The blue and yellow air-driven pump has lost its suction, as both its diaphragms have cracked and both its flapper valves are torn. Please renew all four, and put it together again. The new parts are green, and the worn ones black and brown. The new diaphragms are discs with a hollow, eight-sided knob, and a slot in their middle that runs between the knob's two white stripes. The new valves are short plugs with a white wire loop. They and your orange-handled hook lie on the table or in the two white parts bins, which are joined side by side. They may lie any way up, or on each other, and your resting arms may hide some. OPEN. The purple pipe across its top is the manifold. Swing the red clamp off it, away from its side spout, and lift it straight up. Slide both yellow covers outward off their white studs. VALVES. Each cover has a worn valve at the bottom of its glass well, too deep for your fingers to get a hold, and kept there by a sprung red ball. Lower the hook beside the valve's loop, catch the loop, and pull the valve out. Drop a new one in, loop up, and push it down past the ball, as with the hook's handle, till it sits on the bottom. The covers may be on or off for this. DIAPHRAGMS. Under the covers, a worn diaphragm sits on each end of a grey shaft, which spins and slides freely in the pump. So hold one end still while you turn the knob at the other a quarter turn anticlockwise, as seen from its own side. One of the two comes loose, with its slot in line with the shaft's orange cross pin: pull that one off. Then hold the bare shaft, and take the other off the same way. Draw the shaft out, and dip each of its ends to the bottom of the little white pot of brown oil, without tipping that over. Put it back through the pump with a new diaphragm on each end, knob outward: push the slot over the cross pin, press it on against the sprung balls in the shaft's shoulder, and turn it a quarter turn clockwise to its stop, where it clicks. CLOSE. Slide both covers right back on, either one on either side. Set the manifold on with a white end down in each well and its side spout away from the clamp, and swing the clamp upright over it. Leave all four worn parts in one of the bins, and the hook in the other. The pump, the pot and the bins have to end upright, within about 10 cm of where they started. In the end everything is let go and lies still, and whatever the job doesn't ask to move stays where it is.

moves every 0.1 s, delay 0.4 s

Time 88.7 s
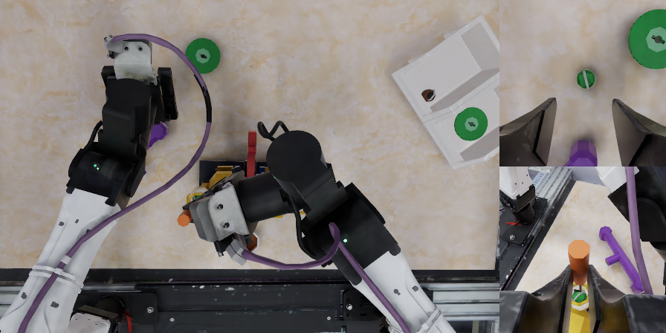C597 R479627217407519470469503595015 L459677270502573568600500498058

R499500498 L501517509
L501514508
L501515508
L501517507
L501517507
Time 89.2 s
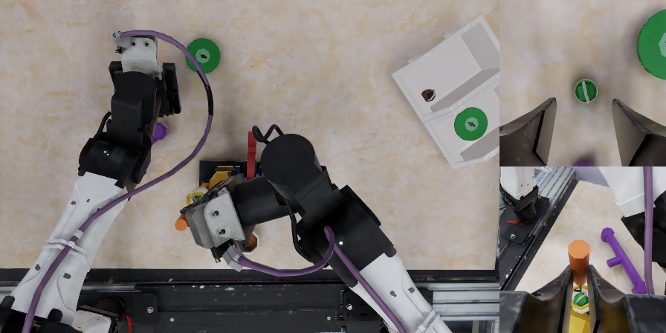C597 R479627216407519468468501595015 L459684272502574567600500497058

L501517507
L501514506
L500511505
L500508505
L501507504
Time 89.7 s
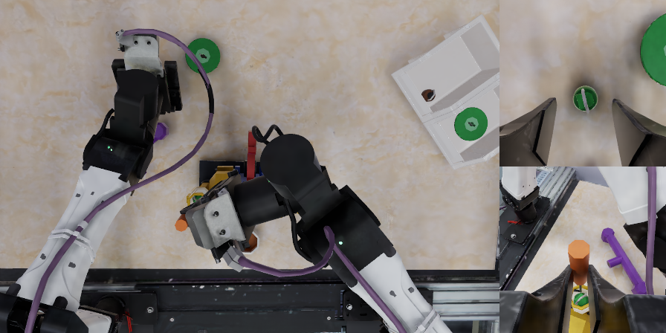C597 R479627216407519468467501595015 L459688274502574568600500497058

L501507504
L501507503
L500507503
L500505502
L500502501
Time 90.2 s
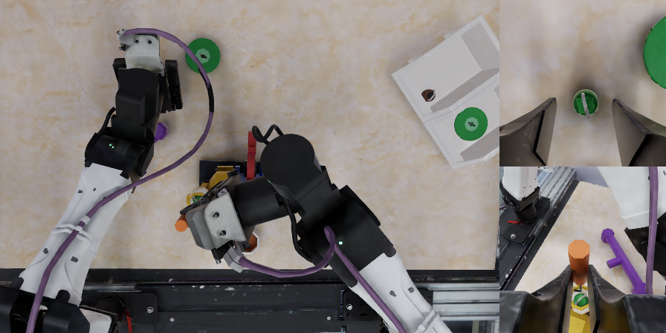C597 R479627216407519468467500594015 L459689274502573568600500497058

hold
hold
hold
hold
R501503500 L500501499500500500460
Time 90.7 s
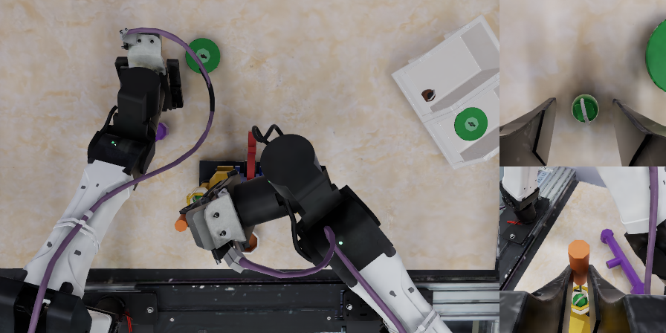C597 R478627216407519468467500594015 L459690275502573568600500496058

R500506500 L500501499500500500460
R500508500 L500500499500500500460
R499507500 L500499499500500500475
R498506500 L500499499500500500476
R498505499 L500499499500500500476
